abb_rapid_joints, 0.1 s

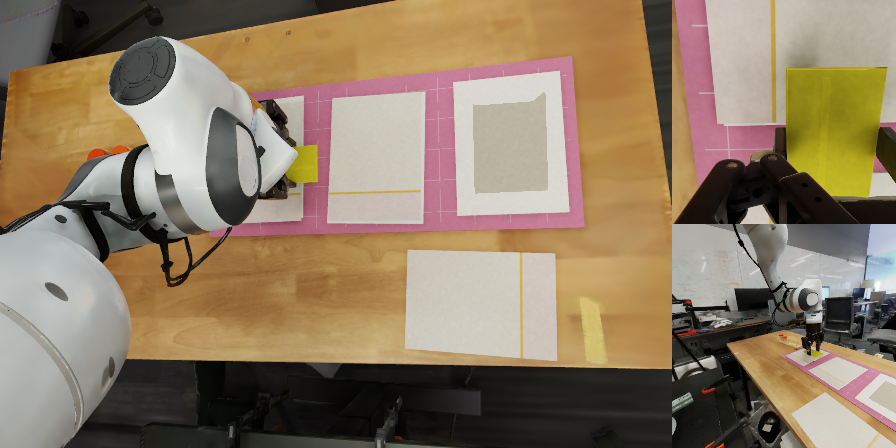R joints 3 33 3 -112 -5 147 98, 623 64 55, 4 0 -100, 100 3 4, 59. Camera 425 -196 706, 15 26 -95, 2 -96 -26
MoveAbsJ [3.0,33.3,2.9,-112.1,-5.1,147.4,97.6], vmax, fine, tool0;
g_MoveTo 59.4;

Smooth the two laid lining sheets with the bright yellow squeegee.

MoveAbsJ [-2.5,37.2,2.6,-103.1,-3.5,141.0,91.3], vmax, fine, tool0;
g_MoveTo 18.5;
